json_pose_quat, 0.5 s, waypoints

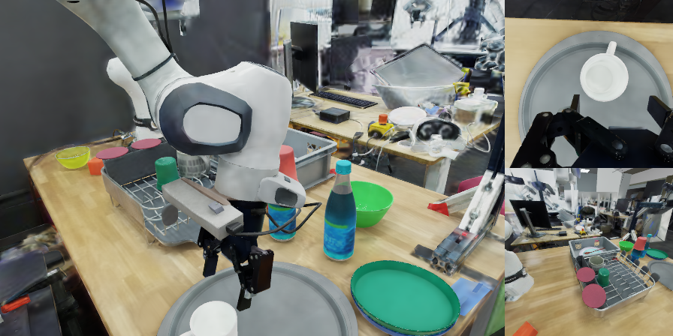R 416 -157 114, -31 -1 -95, -8 100 2, 88. Camera 236 -520 515, 51 75 -42, 81 -58 -6
{"arm": {"position": [0.416, -0.157, 0.114], "rotation": [0.156, 0.039, -0.987, -0.002], "gripper": 0.088}}

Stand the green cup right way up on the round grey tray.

{"arm": {"position": [0.449, 0.053, 0.177], "rotation": [-0.004, 0.200, -0.979, -0.049]}}
